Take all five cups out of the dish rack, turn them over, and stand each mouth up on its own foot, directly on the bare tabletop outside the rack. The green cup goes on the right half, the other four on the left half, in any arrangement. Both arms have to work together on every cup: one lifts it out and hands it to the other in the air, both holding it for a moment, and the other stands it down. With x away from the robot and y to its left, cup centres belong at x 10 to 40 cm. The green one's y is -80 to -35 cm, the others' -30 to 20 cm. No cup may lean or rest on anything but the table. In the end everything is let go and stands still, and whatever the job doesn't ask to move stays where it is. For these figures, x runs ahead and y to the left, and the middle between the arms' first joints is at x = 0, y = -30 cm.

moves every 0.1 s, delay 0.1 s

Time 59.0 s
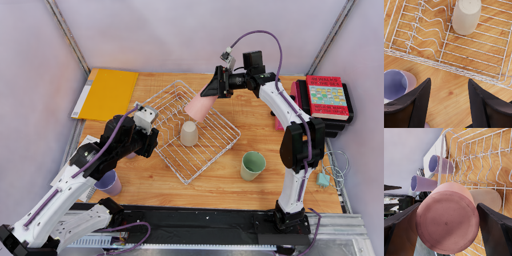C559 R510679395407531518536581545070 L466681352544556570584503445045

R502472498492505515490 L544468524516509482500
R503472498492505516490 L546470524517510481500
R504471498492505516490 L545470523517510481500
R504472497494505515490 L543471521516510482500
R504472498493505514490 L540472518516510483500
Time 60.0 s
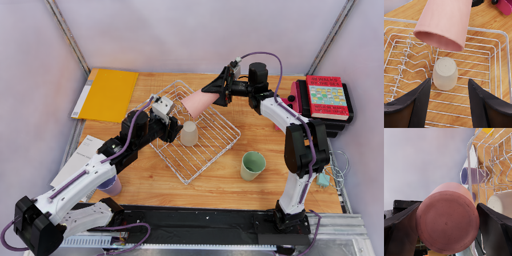C559 R510677396404513526517598513070 L487679367564527572575498434045

R506477500497506509490 L520474504514509487500
R506478501497506509490 L519475504513508488500
R506479502498506508490 L517476503512508489500
R506479503495508511490 L515476503513508488500
R506479503492510513490 L513476502515509487500
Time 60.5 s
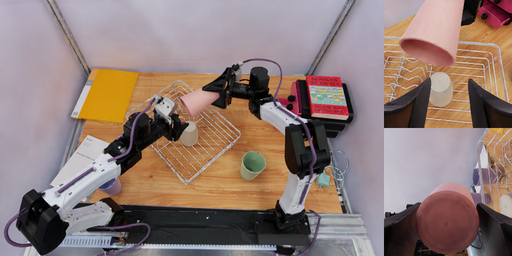C559 R510676395405508529509600502070 L492678369570516570571498429045

R506479503494509511490 L510477501513507489500
R505477504498507508490 L508476500511506490500
R504474503503505505490 L507473498509505492500
R504476502505503503490 L506476498508504493500
R504479501506503502490 L505481498506504495500
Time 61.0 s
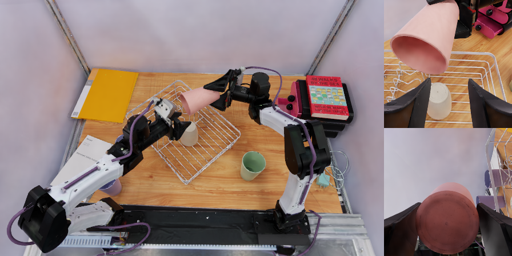C559 R511676396406504534501600491070 L494677369573508568568498427045

R504481501506502502490 L504482498505503495500
R504483501506502502490 L503485498504503496500
R503488501504502501490 L502488499503502497500
R503494502 L501492499502501498500
R502500503 L500494499
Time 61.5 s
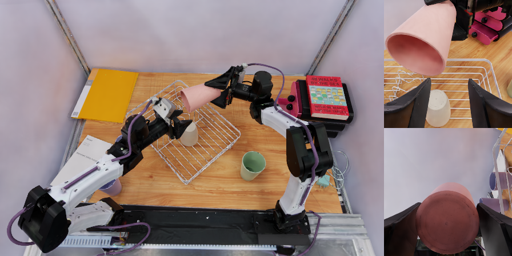C559 R511671395407500536499600497070 L495673369575502566566499425045

R501502502 L500496500
R500503502 L500498500
R499503501 L500498500
R499502501 L500498500
R499502501 L500498500
R499502500 L500498500
R499502500 L500498500
R499502500 L500498500
R500502500
hold
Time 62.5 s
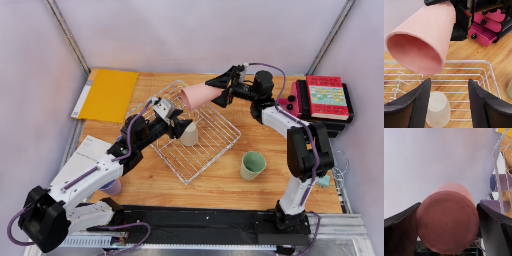C559 R512671396407500537499600497070 L495673369575502566566499425045

hold
hold
hold
hold
hold
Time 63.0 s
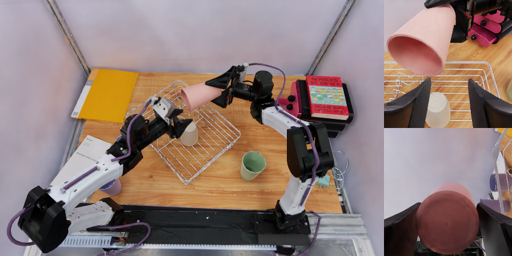C559 R512671396407501537499600496070 L495672369575501566566499425045

hold
R488500493500496500490 L500502499501503498500
R477501485500493500490 L500504498502506496500
R467501477500490500490 L501504498502506496500
R460501471500488500490 L501506498502505497500
R466501475500490500490 L503509497500504499500
R477500483500493500490 L502511498
R489501492500496500490 L501514499499502501460
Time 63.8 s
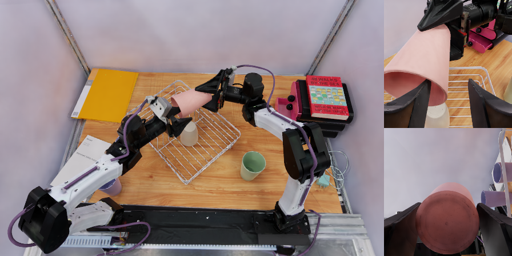C559 R501671388404501527500600496070 L495670369578495563563499422045

R494501496 L501514499498501501460
R495501497 L501513499499501501466
R495501499 L502509499500501502488
R495501499 L502508500500501503488
R495500499 L502507500500501503488
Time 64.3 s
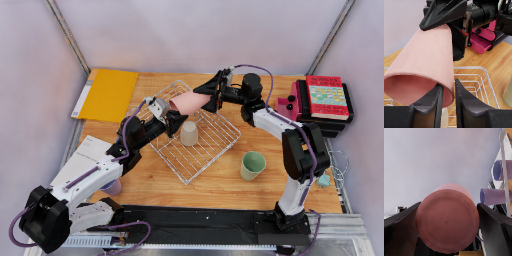C559 R501671388403501526500600498070 L494671369577494563563496422012

R495500499 L501507500500501503490
R495500498 L501507499500501503490
R495501498 L501507499500501504490
R496501498 L501508499499501504490
R496501498498499500516 L501507499499501503490
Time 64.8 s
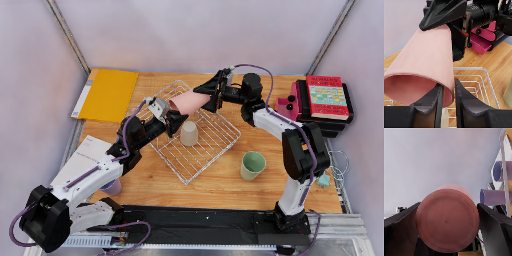C559 R501671388403500526500600499070 L494671370577494563563497422012

R496501498498499500516 L501507499499501503490
R497501498498499500515 L501507499499501503490
L499500500498499499495
R504498500 L499497500497498497495
R504497500504500500500 L499495500497498496495
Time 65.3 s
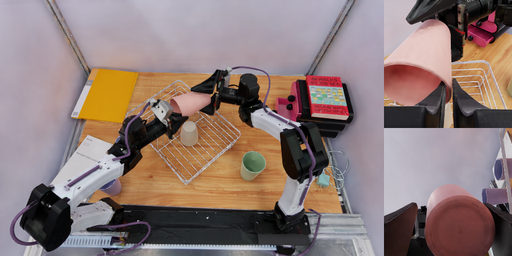C559 R499672388403502526500600493085 L495674369579498561561502421005

R504497500504500501500 L499495500498498496495
R513498507504503500500 L486496492497498498495
R523499514505506499500 L474497484496498499495
R522499514505506499500 L474498484497498500495
R523505515508507494500 L469500481493498506495
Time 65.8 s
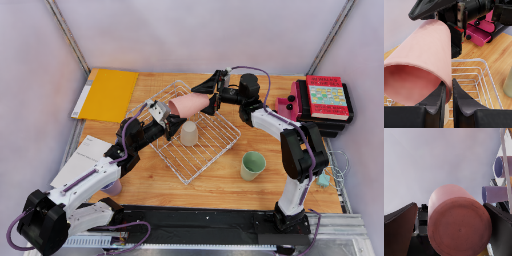C559 R501672388403502525500600494085 L490674365578499562562498422005

R521511512512506489500 L468501481489497512495
R514511508511504489500 L474500485490498511495
R510513504512503486500 L473494483490497514495
R506515499514502484500 L474490482490497515495
R503519495516501481500 L469490479488496519495
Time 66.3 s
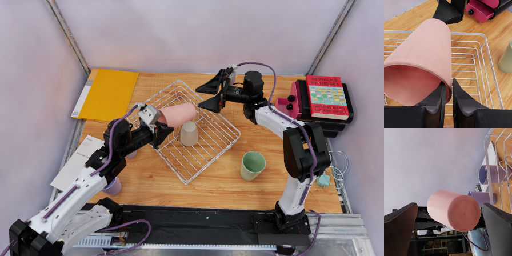C559 R504677391404509528511599505085 L481677358575522562565493424005

R501522493517501479500 L464489477488495520495
R499523491518500477500 L460493476487494522495
R497525489518499477500 L458498475486494523495
R497526488517499476500 L458500475485494524495
R499527489517499476500 L458502475484495524495
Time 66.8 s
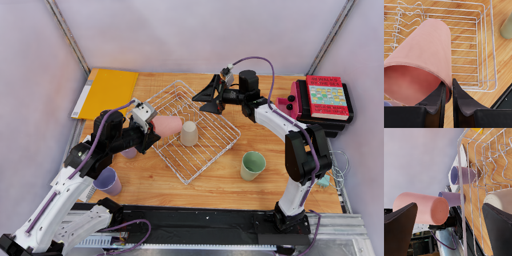C559 R502685388408525529532592524085 L469674347563551558570494429005

R500526489518499476500 L459501476484495524495
R500525490518499476500 L460500476484495524495
R501524490519499476500 L464500479484495524495
R501523490519499476500 L468499482484495523495
R502521491519499476500 L474504487485495523495
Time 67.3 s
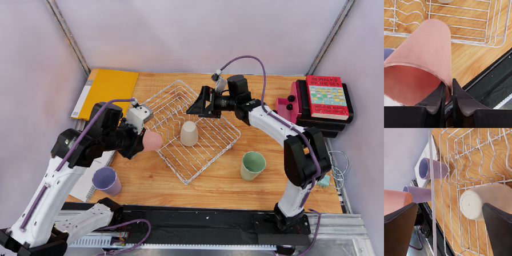C559 R499694384414541532551575542085 L457675338542579544576497435005

R503519491518499476500 L480509490485495523495
R505517491518500476500 L485519494485495523495
R505515491518500476500 L489525498485494522495
R506510492518500475500 L491529502486493521495
R507507493518500475500 L492532503486493521495
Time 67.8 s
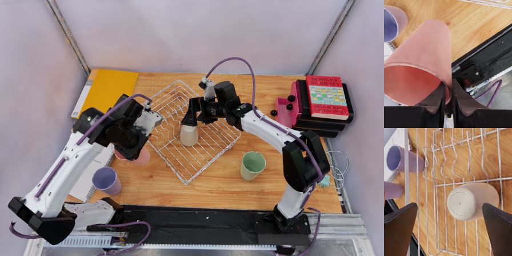C559 R495700380424554538564551557085 L454683334516596522577502437005

R509504496517500476500 L492538503488493520495
R511500498517500478500 L493542502488494519495
R512497500514500481500 L494536503492495515495
R513497500513501483500 L497534506498496509495
R512496500511501485500 L499531509502497504495
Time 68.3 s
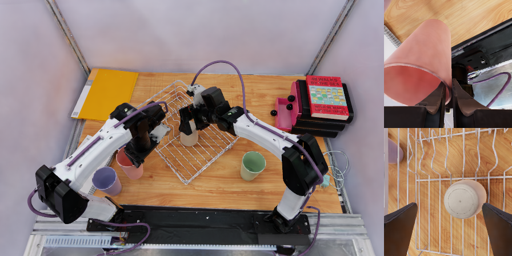C559 R494702378435562544570527566085 L452698333493600502580507440005

R512497500510501486500 L500530509504498501495
R511496499509500488500 L501525510505499500495
R511495500508501489500 L502520511506500499495
R511496500507501490500 L502516511506500499495
R511495500506501491500 L502513511506500499495
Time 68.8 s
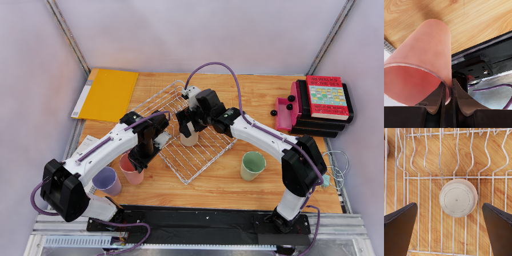C559 R495703378442565549572514568085 L452709332491600501580508441005

R510495500506501492500 L501510510505500500495
R510496500505501493500 L500509509505500500495
R509496499505500493500 L500508509505500500495
R509496499505500493500 L499509508504500500495
R509496499505500493500 L499509508504500500495
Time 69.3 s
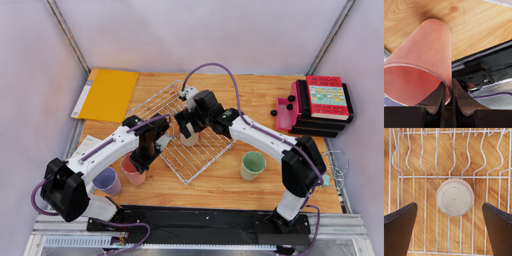C559 R495703378444565551572508569085 L452713333492600502580508441005

R509496499504501494500 L500506508504500500495
R509495499503501495500 L499503507504500500495
R509495500503501496500 L499500507504500500495
R508495500502501496500 L499500507503500501495
R507495499502501497500 L498499506503500501495
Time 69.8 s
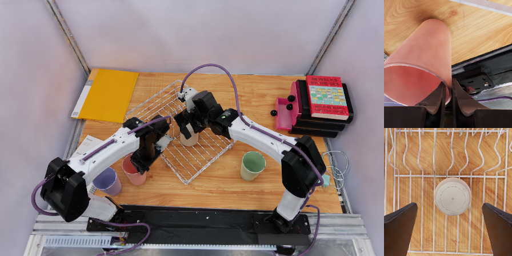C559 R496703378447566552572504569085 L452714333492600503580508441005

R505495499 L498499506503500501495
R503496499 L499499506503500501495
L499499505
R500502500 L499499503
R499503500 L500499502
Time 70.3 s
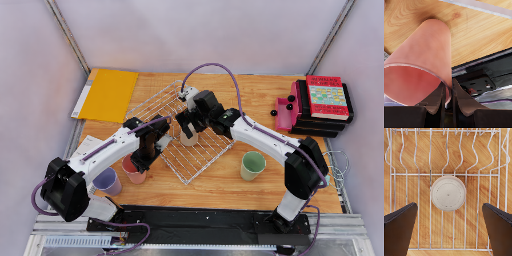C559 R498701378448566554573501569085 L452714335491599506580510441005

R499503500
R499503500
R499503500
R499503500
R499503500
R499503500
R499503500
R499503500
R499503500
R499503500
R499503500
R499502500
R499502500
R500503500
R500502500
R500502500
R500502500
R500502500
R495513506 L500502501501500499495
R489524512 L500503503502500498495
R486536515 L501505504504500496495
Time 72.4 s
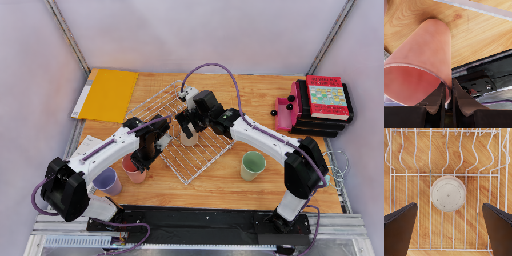C559 R497703379448566554573501569085 L452714335491599506580511441005

R487541515 L501507505505500496495
R492534510 L500509504505500496495
R496528505 L498509504505501496495
R499516502 L498508503503501497495
R499508502 L498506501
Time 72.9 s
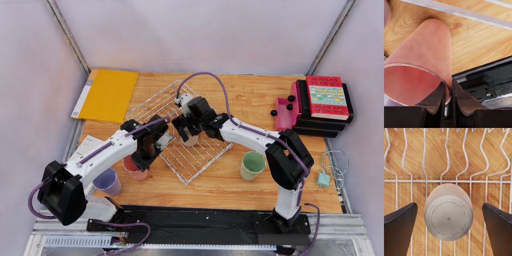C559 R493716382449567553573501569085 L452715337495599512581511442005

R499503501501500501489 L499505500501501499529
R501503500500500500489 L499506499500501499529
R502505499500500500491 L498505498500501500525
R503505499 L498504498
R503505499 L499503499
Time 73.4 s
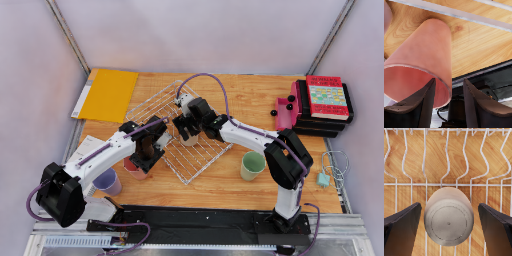C559 R493716383448566554573501569074 L452716337496599513580511442033

R502503499
hold
R501500500500500500460
R501500500500500500460
R501500500500500500460
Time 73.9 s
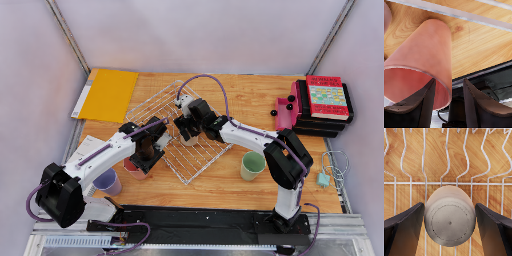C559 R493717382448566554573501569066 L452717337496599514580511441033

R501500500500500500460
R501501500500500499460
R502485500 L500488498503500497500
R503470501499500500490 L501476498507500494500
R505454503495501506490 L501454497512501490500
R507438505491502513490 L502438496515502488500
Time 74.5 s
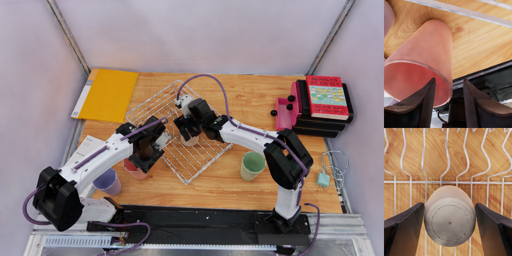C559 R493715382448568551572503569066 L452710337503597522581511442033

R508431507489503520490 L506432499517503486500
R511430507486505524490 L509435500517504486500
R510433504485505526490 L514449504515505486500
R506437500484503527490 L520459509514507485500
R505438498483502528490 L529467517514508483512
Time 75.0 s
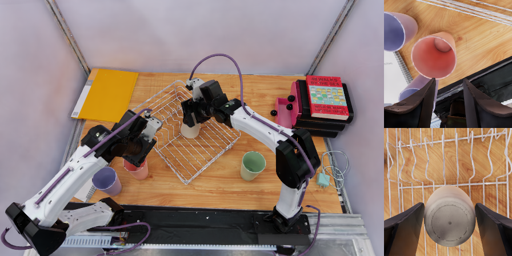C559 R497701387438564546574528561066 L454690339519589543582510443033

R505436498483502529490 L537468525516509481512
R505434499484502529490 L544465532518509479510
R505432498486502529490 L548463535520509477500
R502440496490501523490 L540467529517508481500
R502442495490501523490 L541468530517508480500
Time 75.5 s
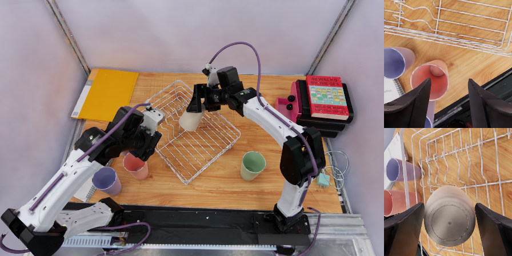C559 R501690389425554538566560546066 L464683346538576554579504438045

R503441498490501525490 L542470531518508480500
R503446498493501521490 L536475525515507483500
R506447502494502523490 L539476527516508482500
R506450501493502525490 L541475530518508480500
R506454501491502527490 L546477533520509478500
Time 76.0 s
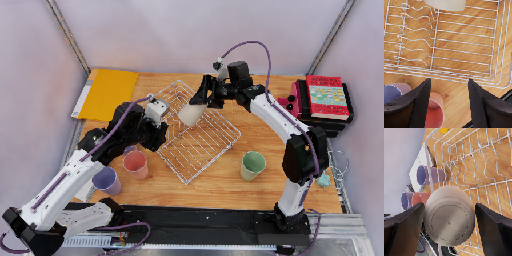C559 R502682391417543535554578532066 L474679354553560561575501434045

R509462500490502526490 L545478533520509478500
R507467499492501522490 L539476529518508480500
R505467498494500521490 L536475526517507481500
R503467497495500520490 L531477523516507482500
R504468498496500519490 L528479520515506483500
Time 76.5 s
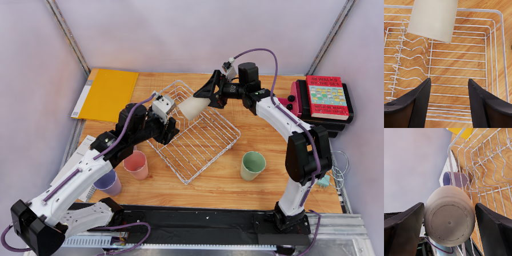C559 R504680393410528534535592516066 L485678363566539564570499428045

R505470498497500516490 L524481516513505484500
R505470499498500515490 L522481514513505485500
R505472499497500515490 L520480512513505484500
R506475499496501515490 L518481511512506485500
R506478499495501515490 L517482511512506485500
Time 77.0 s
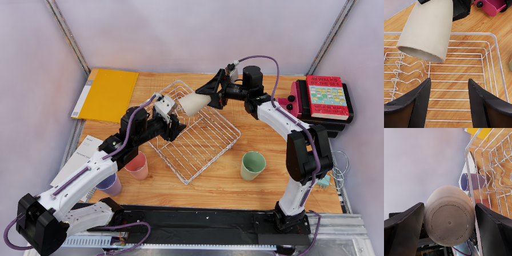C559 R505677393408517535521597507066 L490678367573523565567499425045

R505479499498500512490 L514482508510505487500
R505479500495501515490 L513482506511505486500
R506480501493502518490 L512482504512505485500
R506484501493501516490 L510483504510505487500
R505486502496501511490 L509484503507504490500
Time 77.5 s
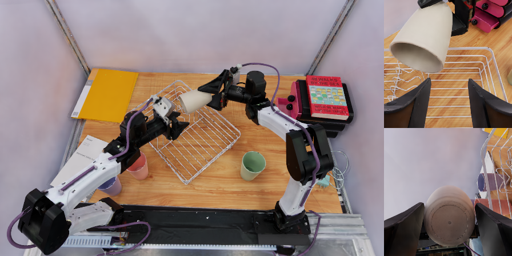C559 R507674393407505537504600497066 L493677369577509563564499423045

R504486504499500507490 L508482502506503493500
R503489502501500504490 L507484501505503494500
R503492502 L506488500503502495500
R503495502 L506490500502502496500
R503497502 L504493500501502497500
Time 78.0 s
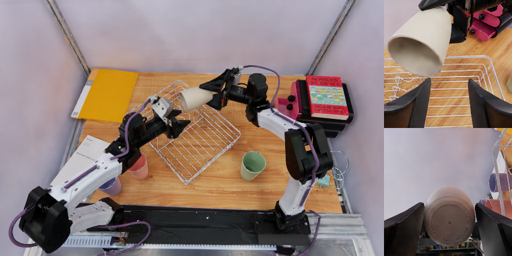C559 R507671393407501537500600497066 L494674370578503563563499422045

R502498502 L504496500
R501499501 L502497500
L501497500
L500497500
L500498501
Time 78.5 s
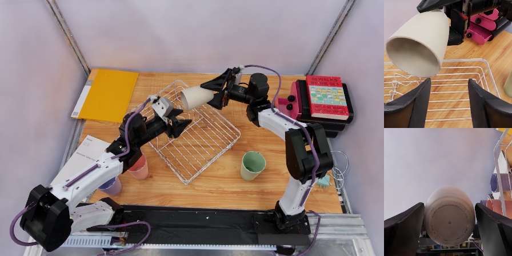C559 R508671394407501537499600497066 L494674370579502561561498421045

L500498501
L500498501
L500497501
L500498501
L500498501
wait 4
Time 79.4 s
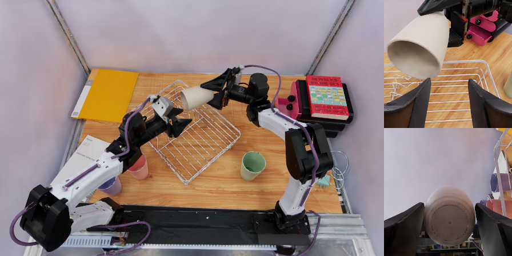C559 R508671394407501537499600497066 L495673370579501561561499421045

hold
R489499493500497500490 L497501496499503501500
R478499485500494500490 L495500492499507502500
R468499476500491500490 L495501492499507502500
R461499470500489500490 L497499492499506502500
R466499474500490500490 L499498492500504501500
R477499481500493500490 L500497493501503501500
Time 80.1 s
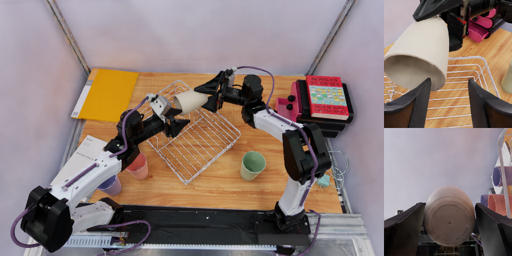C559 R499671387404501529500600497066 L494674369582503557557497418045

R488499491500497500490 L499498495501502501460
R494498495 L498498496501501501460
R494498496 L498498496501501501466
R495498498 L500498497501501500493
R495498498 L501498497501501500493
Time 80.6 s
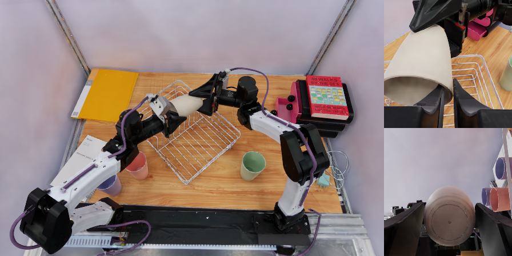C559 R497671385403501525500600496066 L493674368582504557557498418007

R496498499 L501498498501501500493
R496498499 L501498498
R497499499
R497499500
R498500500
